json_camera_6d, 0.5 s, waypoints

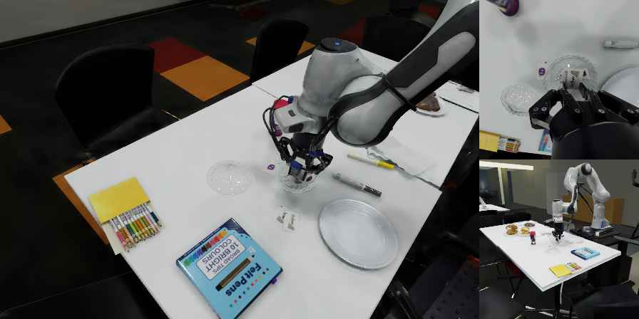R 157 37 746, -5 72 70, 86 39 -34, 38. Camera 597, 7 -70 -71
{"arm": {"position": [0.157, 0.037, 0.746], "rotation": [0.514, -0.579, 0.633, 0.856, 0.391, -0.337], "gripper": 0.038}}

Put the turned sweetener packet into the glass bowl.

{"arm": {"position": [0.147, 0.042, 0.760], "rotation": [0.526, -0.580, 0.622, 0.847, 0.418, -0.328], "gripper": 0.048}}
